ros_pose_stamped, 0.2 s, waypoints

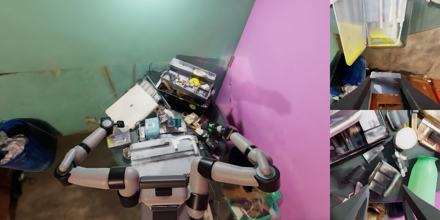R 346 -311 175, 21 20 -96, 92 -37 12, 41. L 379 365 172, -6 22 -97, -96 -28 0, 34. Camera -128 -7 1247, 53 -1 -85, -3 -100 -1
right_pose: {position: {x: 0.3457, y: -0.3107, z: 0.1753}, orientation: {x: -0.815, y: -0.561, z: -0.144, w: 0.025}}
right_gripper: {position: 0.0409}
left_pose: {position: {x: 0.3786, y: 0.3654, z: 0.1718}, orientation: {x: -0.795, y: 0.596, z: 0.091, w: 0.070}}
left_gripper: {position: 0.0336}

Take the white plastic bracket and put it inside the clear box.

right_pose: {position: {x: 0.2968, y: -0.3389, z: 0.1484}, orientation: {x: -0.857, y: -0.505, z: -0.101, w: 0.026}}
right_gripper: {position: 0.0417}
left_pose: {position: {x: 0.3767, y: 0.3670, z: 0.1212}, orientation: {x: -0.791, y: 0.598, z: 0.104, w: 0.077}}
left_gripper: {position: 0.0279}
